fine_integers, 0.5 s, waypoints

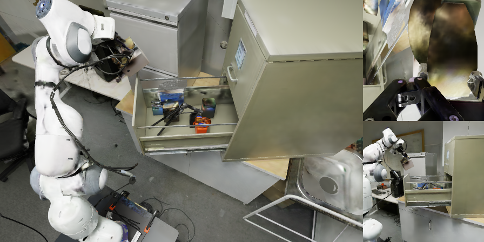R 622 200 617, 68 -7 -73, 38 89 27, 50. Camera 108 -355 1104, 50 28 -82, 50 -87 0
62166,19992,61665,5998,23215,1468,4970

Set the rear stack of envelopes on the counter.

59814,33460,51288,5047,25349,2157,1046
